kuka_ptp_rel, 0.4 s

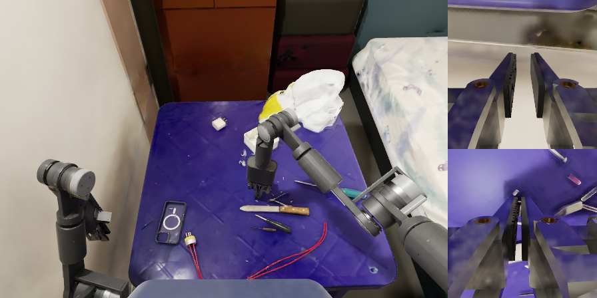R joints -33 95 48 -54 33 102 53, 543 -94 15, -1 0 -100, -28 -96 0, 3. L joints 49 98 -77 -109 -6 151 66, 370 381 96, 0 0 -100, -100 -7 0, 14. Camera 12 -4 957, 62 3 -79, 0 -100 -3

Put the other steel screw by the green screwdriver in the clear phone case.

R: PTP_REL {A1 0.92, A2 -0.10, A3 0.36, A4 -0.83, A5 0.42, A6 1.61, A7 0.22}
R: GRIP(0.0)
L: GRIP(16.3)
